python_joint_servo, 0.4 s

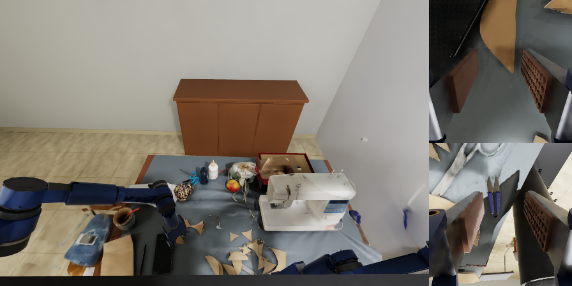R joints -67 53 -109 -154 -34 -8, 133 -202 112, -9 36 -93, -97 -24 0, 37. L joints 38 87 -49 110 -49 79, 337 169 33, 0 -1 -100, 63 -78 1, 38. Torso joints 421. Base. Camera 21 2 952, 73 0 -69, 0 -100 -1
right.servo_j([-1.163, 0.920, -1.900, -2.695, -0.599, -0.144])
right.gripper.move(0.037)
left.servo_j([0.658, 1.520, -0.853, 1.921, -0.850, 1.375])
left.gripper.move(0.038)
torso.move(0.421)
base.move(0.000, 0.000, 0.000)

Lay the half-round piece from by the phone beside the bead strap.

right.servo_j([-1.165, 0.910, -1.908, -2.698, -0.599, -0.144])
left.servo_j([0.658, 1.523, -0.848, 1.921, -0.848, 1.376])
base.move(0.000, 0.000, -0.001)
